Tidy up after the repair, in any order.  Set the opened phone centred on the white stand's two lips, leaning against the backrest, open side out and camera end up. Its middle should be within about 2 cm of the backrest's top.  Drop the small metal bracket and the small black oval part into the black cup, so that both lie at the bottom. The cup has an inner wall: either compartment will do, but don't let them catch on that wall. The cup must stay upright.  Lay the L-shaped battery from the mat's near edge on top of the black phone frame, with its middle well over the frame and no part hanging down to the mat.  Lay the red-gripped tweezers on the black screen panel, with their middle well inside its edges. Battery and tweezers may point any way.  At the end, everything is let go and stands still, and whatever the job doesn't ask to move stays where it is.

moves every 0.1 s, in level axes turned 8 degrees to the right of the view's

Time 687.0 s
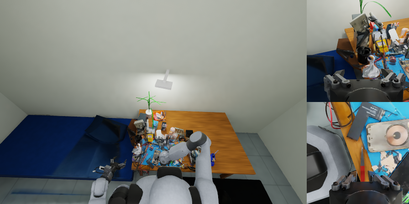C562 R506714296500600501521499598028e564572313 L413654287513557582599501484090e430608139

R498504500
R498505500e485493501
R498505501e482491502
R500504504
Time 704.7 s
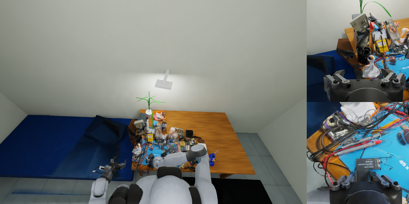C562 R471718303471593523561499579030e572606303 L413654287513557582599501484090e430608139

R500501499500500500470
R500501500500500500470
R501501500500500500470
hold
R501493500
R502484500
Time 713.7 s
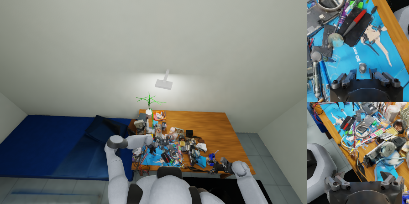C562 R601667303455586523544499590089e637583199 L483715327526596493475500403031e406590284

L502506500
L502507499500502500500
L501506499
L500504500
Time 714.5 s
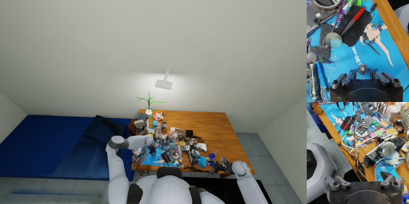C562 R601667303455586523544499590089e637583199 L483718327526596492473499404031e408591285

L501504500
L501504500
L500500500
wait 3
L500501501500500500495
L500501501500500500495
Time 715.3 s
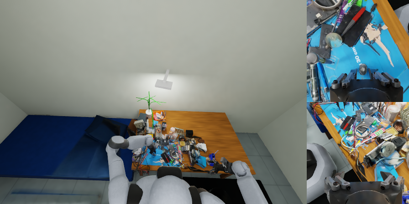C562 R601667303455586523544499590089e637583199 L483718327526596492473499404028e408592285

L500501501500500500494
L500501500500500500494
L500501500500500500494
L500501500500500500494
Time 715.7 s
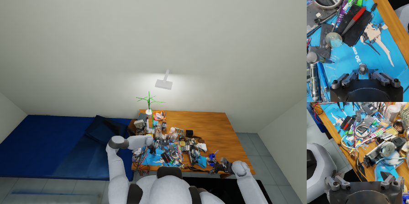C562 R601667303455586523544499590089e637583199 L483718327526596492473499404021e408592285

L500501500500500500494
L500501500500500500494
L500501500500500500495
L499493498500500500495
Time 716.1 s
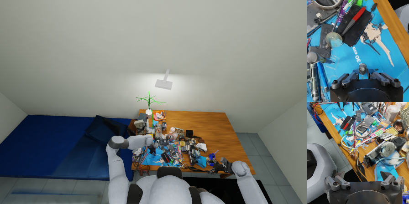C562 R601667303455586523544499590089e637583199 L483718327526596492473499404020e408592285

L498485496500500500507
L494475496500498500500
L492470496500497500500
L490472498501487499500
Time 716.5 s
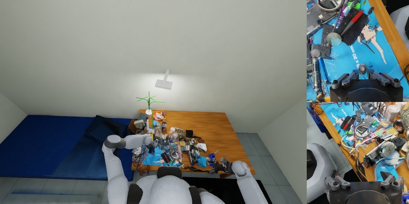C562 R601667303455586523544499590089e637583199 L480710325526596493476499403020e403587283

L490476500501477499500
L485479499500471498500
L485479499500469498500e469508468
L482479499500469498500
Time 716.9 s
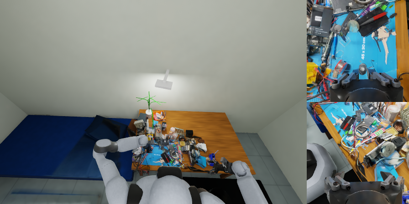C562 R601667303455586523544499590089e637583199 L472701326527596506524500403020e390585272

L485478499501470497500
L478479502501470500500e491455499
L476481502500470501500e491468495
L477483503501470500500
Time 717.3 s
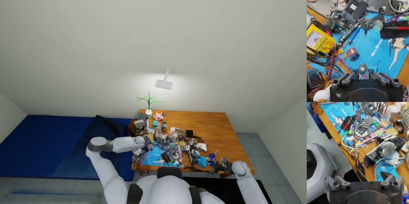C562 R601667303455586523544499590089e637583199 L464693327522595520566500425020e385574269

L478484503501470500500
L484488502500474499500e492498489
L488489504500477498500e497492496
L478489509501480500500
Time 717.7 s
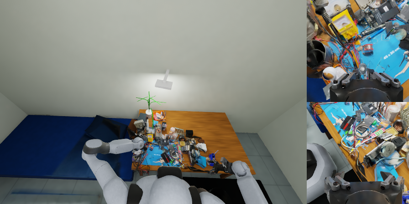C562 R601667303455586523544499590089e637583199 L455689328513595527590500455020e381573264

L472488513501482500500
L462489521501479499500
L453491530501475500500e495490494
L455494529501478500500e499490499
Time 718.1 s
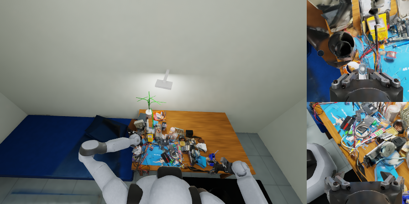C562 R601667303455586523544499590089e637583199 L440686336505595529599499486020e378571261

L464496525501484501500
L476498516501489500500
L486498512501493500500
L495498506500497500500
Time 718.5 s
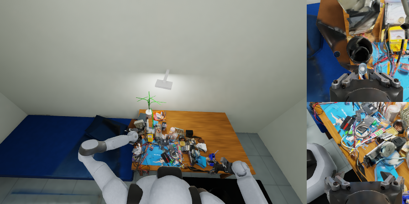C562 R601667303455586523544499590089e637583199 L431686342500595530600500500020e378570261

L499498503
L502498501
L501498501
L501498501
L501498501
L501499501
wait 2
L500504507503500500500
L500509514506500500500
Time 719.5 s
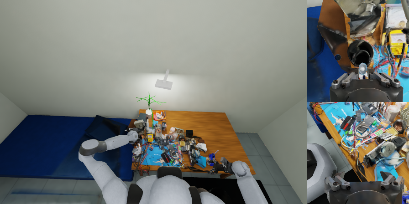C562 R601667303455586523544499590089e637583199 L431685344500595533600500500020e379570261

L499518519509501499500
L498524522511502500500
L497528512505500501500
L500527505
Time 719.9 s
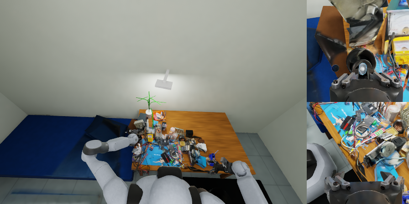C562 R601667303455586523544499590089e637583199 L431694352500590544600500499020e381576264

L499520504
L498516502
L499510499500500500514
L500505499500500500509
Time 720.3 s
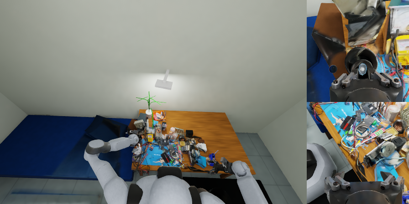C562 R601667303455586523544499590089e637583199 L430699353500590544600500499027e382578266

L499503499500500500505
L499502499
L500502499
L500502499
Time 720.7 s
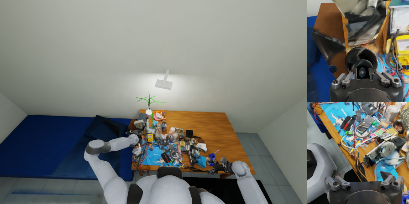C562 R601667303455586523544499590089e637583199 L430699353500590544600500499029e382579265

L499502499
hold
hold
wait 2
R494503503499502499460 L500492498
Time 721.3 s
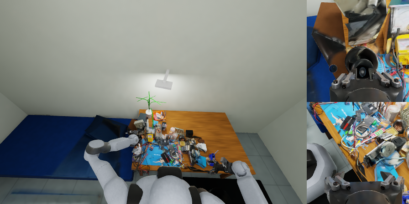C562 R601667303455586523544499590089e637583199 L430700353500590544600500499029e382579265

R487506506498504498460 L500485496
R469513511496508495460 L497469489
R456520516494513492473 L495457482
R446524517493513492485e515471561 L487458469
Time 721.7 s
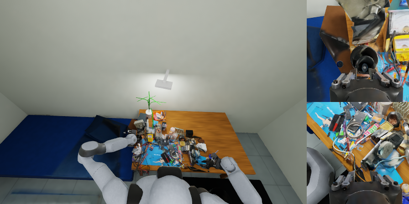C562 R592672309466591525558499582038e639582207 L428689348500590543600501500029e378573259

R445528517493514492494e513445591 L481465458e472489445
R457537514490515488500 L474473450502501500540e472494432
R464531508491510492500e489454602 L488484471503501499540
R473537510488514486500e463439632 L489486469503502498540
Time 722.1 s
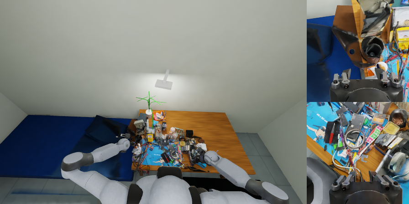C562 R571683317477595521572502570033e638564247 L419678332501588547600500498066e367570233

R479544516486516484500e440453636 L479479460507503499530
R472552520485517485500e424482630 L467477450509501499518
R475552517488513489500e431506597 L473477450509503498508
R483546514493508493500e447518561 L472476451510502499500
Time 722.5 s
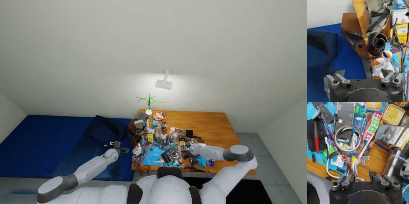C562 R562700323496600507584500554033e616556287 L406668313504581559600500494089e366566199

R500539509497504496500 L472477453510502499500
R507533507 L474480454509502498500
R508524503 L476484463507501499500e527474446
R504515502 L479486471506500500500e522472465
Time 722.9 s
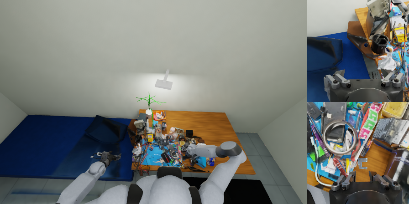C562 R564712325498600505586499552033e609562295 L396661298507573568600499491089e376561170

R501507502e489497508 L487491480503501501500
R500502501e488492508 L491495487501500500500
L497496496
L497499499
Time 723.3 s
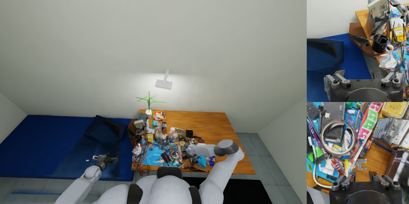C562 R564713325498600505585499552033e606561297 L393659292508571570599500490089e381556164

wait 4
R499502500
R499505500
R500505499
R500505500
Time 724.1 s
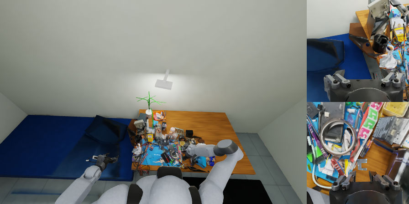C562 R564715325498600505586499552033e605562298 L392659292507571570599500490089e381556164

R499505501e491499506
R499505501e490498507
R502505500
R502506500
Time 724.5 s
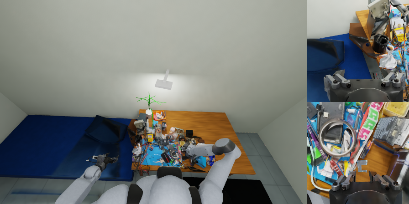C562 R564717326498600505586499552033e603562300 L392658292507571570599500490089e381556164

R501505499
R500504499
R500503500
R500503500e494499504
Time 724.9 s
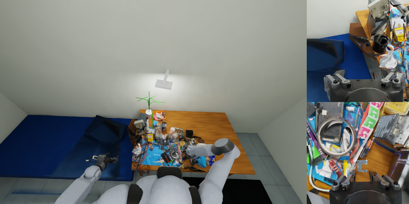C562 R564718326498600505586499552033e602563300 L392658292507571570599500490089e381556164

R500503500e493499504
R501503500
R500500500
hold
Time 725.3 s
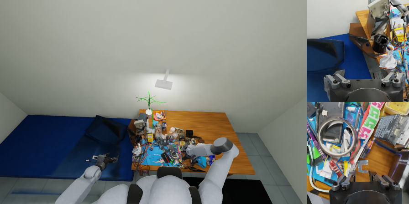C562 R564719326498600505586499552032e600563301 L392658292507571570599500490089e381556164

R500499500
hold
R500500499500500500495
R500501498500500500495
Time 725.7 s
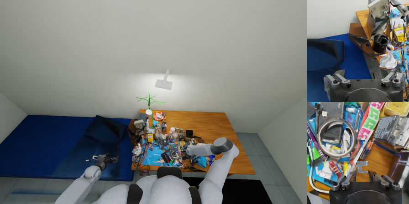C562 R563718326498600505586499552030e600562301 L392658292507571570599500490089e381556164

R500501498500500500490
R501501498499500500490
R501501499499500500490
R501501500500500500490
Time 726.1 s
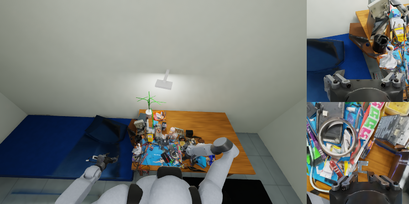C562 R563719326498600505586499552022e600563301 L392658292507571570599500490089e381556164

R501501500500500500495
R501501500500500500495
R501498500500503500495
R501496500501506500505
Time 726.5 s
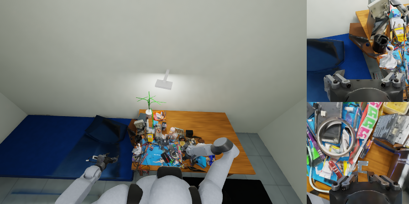C562 R564718326499600505587499549022e601562301 L392658292507571570599500490089e381556164

R500492500502508501500
R497488501502509501500
R492475500503507502500
R485462499505505503500
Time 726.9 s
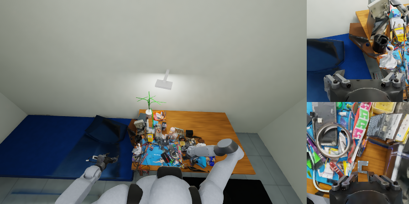C562 R565713325499600508592498540022e605560298 L392658292507571570599500490089e381556164

R473453496508503505500
R463449492510501506500e527483474
R450454489509500506500e519493482
R439461492509500508500
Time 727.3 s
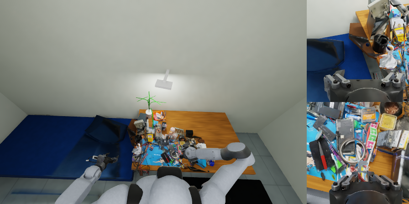C562 R549693323493597523594498535022e613553290 L392658292507571570599500490089e381556164

R431471494508499508500
R430479495506498507500
R427484495506498507500e476520522
R429486497506499507500e475526522
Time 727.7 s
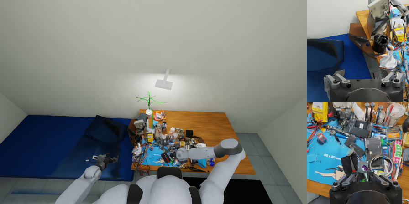C562 R522685322484593533593503535022e604557298 L392658292507571570599500490089e381556164

R427487496505499508500
R427487498506499508500
R428490502507499507500e460529522
R429493504506499507500e460535518
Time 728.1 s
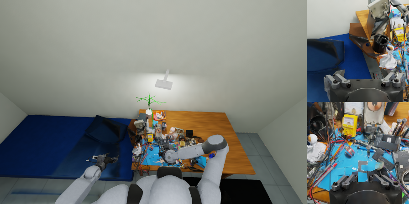C562 R493681322475588541593509537022e588567307 L392658292507571570599500490089e381556164

R428496508505500507500
R429499512504500506500
R430502516504501505500e454535508
R433505519504501505500e457541502
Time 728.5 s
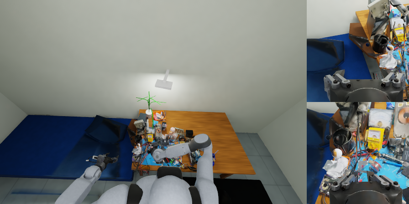C562 R464682326469583547592513538021e568580312 L392658292507571570599500490089e381556164

R436507517503501505500
R440506519503501505505
R450504517503501504500e470532493
R462503515503501503505e479533490
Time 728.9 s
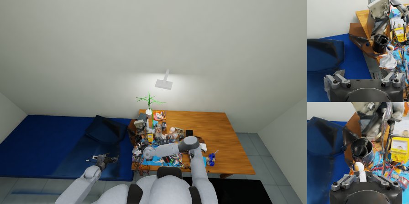C562 R442684332465579550591517538015e554592311 L392658292507571570599500490089e381556164

R500500500500500500500
R500500500500500500505
R494501503
R492500500500500501505
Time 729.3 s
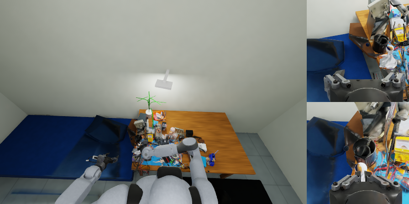C562 R441685332464579550591517538010e552595310 L392658292507571570599500490089e381556164

R499498502
R499498502500500500505
R499498502
R499498502500500501505
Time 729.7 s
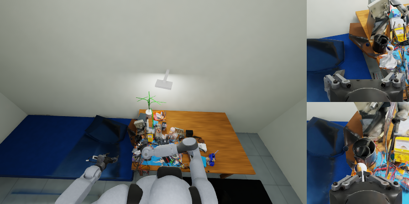C562 R441685333465579550591517538004e552595310 L392658292507571570599500490089e381556164

R499498501
R500499501500500500505
hold
R499499500500500500505
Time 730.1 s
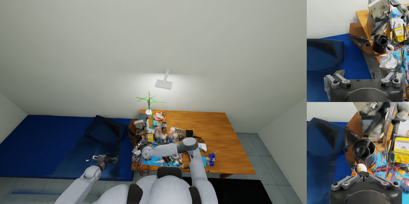C562 R441685333464579550591517538000e553595310 L392658292507571570599500490089e381556164

hold
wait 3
R507497498500500499500
R515494496499500498500
R533489492496501495500
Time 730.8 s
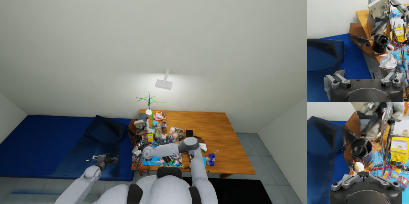C562 R443684332466580550591516537000e554594310 L392658292507571570599500490089e381556164

R547484490495502493500e538500498
R555486491495502493500e546504494
R558493489493502493500
R559495492493502492500
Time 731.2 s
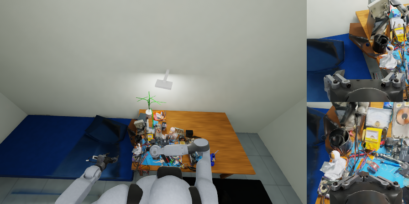C562 R466680328478587543594508533000e571592309 L392658292507571570599500490089e381556164

R557494495494502492500
R547496496495502494500e534496491
R538497497497502495500e528499491
R525499496497501497500
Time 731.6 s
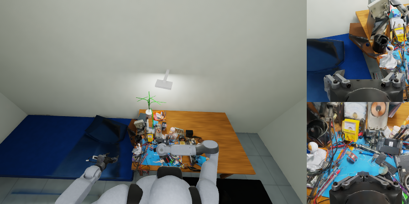C562 R488678327488592537595500530000e585589306 L392658292507571570599500490089e381556164

R515499497
R506499499
R502500499
hold
